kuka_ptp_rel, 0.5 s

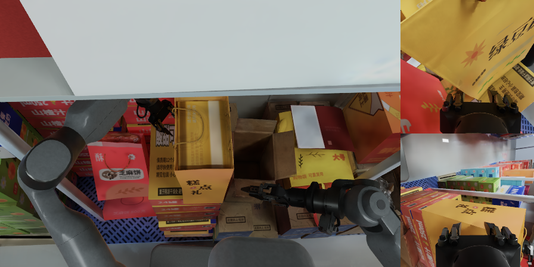R joints 69 -7 -85 134 12 38 -50, 311 -88 132, 22 80 -56, 3 56 82, 52. L joints 127 57 -82 -66 -49 -19 73, 558 144 15, -12 -46 -88, -83 53 -16, 51. Camera 33 57 1077, 43 0 -90, 4 -100 2

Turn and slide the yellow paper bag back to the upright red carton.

L: PTP_REL {A1 -2.79, A2 1.95, A3 2.58, A4 -0.44, A5 -3.09, A6 0.14, A7 -0.70}
L: GRIP(52.2)
